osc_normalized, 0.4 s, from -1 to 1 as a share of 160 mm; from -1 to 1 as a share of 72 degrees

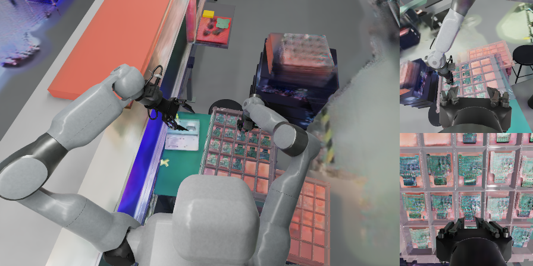R 643 -228 74, 17 -3 -98, 14 99 0, 28. L 427 49 485, 7 -65 -75, -92 25 -30, 73. Camera -49 -9 1244, 49 2 -87, 7 -100 2

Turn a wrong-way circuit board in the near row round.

[0.003, -0.004, -0.048, 0.003, 0.001, -0.002, 0.03, 0.000, 0.000, 0.000, 0.000, 0.000, 0.000, -0.66]
